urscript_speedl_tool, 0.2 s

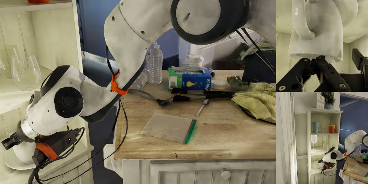R -380 448 659, -66 60 45, -51 8 -86, 52. Camera 479, 0 40 92, 100 0 0

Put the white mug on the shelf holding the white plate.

speedl(in_tool([-0.002, 0.000, -0.007, 0.00, 0.00, 0.00]), a=5)
rq_move(104)
